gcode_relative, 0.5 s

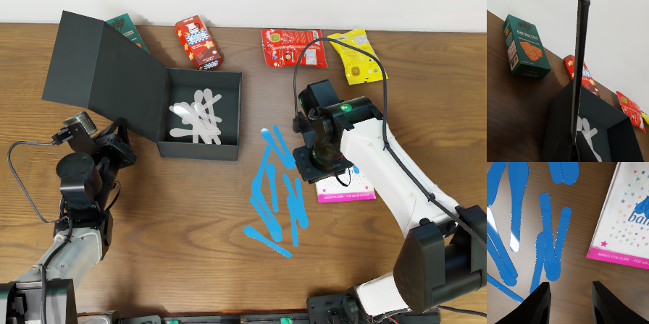R 279 -187 122, -2 -1 -100, 21 -98 1, 28. L 400 198 168, 94 -25 -24, -5 -79 61, 3. Camera 31 45 924, 33 -10 -94, -11 -99 7

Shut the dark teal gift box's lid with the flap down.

T2 G91 G1 X-3.2 Y-31.1 Z13.2 A20.6 B-1.6 C-0.4 S16.1
